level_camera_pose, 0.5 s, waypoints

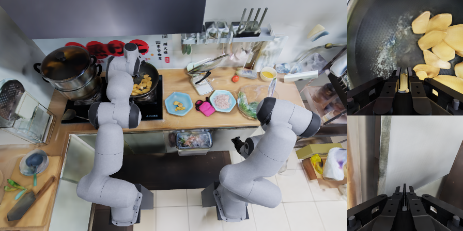R 417 1262 451, -19 71 68, 19 70 -68, 2. L -311 1034 876, -17 97 18, 65 24 -72, 10. Camera 1531, -2 88 47, 100 2 0
R604815363481571568519570432002 L422758469483597518565524428010

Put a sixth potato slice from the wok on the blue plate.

R604815363480571568519570432000 L465746454493599508567510426000
